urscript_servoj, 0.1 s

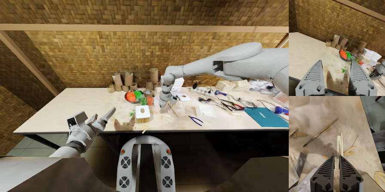R joints 23 -25 -122 -81 -112 57 -25, 376 -147 20, 1 0 -100, -93 36 -1, 19. L joints 141 -18 -10 -166 -17 32 -10, 211 265 221, 92 1 -39, 15 -94 32, 119. Base. Camera -107 22 637, 75 -1 -66, 0 -100 1
servoj([0.3983, -0.4375, -2.1263, -1.4166, -1.9487, 0.9903, -0.4381]) # right
rq_move(214) # right
servoj([2.4604, -0.3147, -0.1667, -2.9059, -0.3036, 0.5554, -0.1778]) # left
rq_move(2) # left
set_base([0.000, 0.000, 0.0000])

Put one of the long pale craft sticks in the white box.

servoj([0.3978, -0.4321, -2.1263, -1.4040, -1.9487, 0.9906, -0.4549]) # right
rq_move(219) # right
set_base([0.000, 0.000, -0.0003])
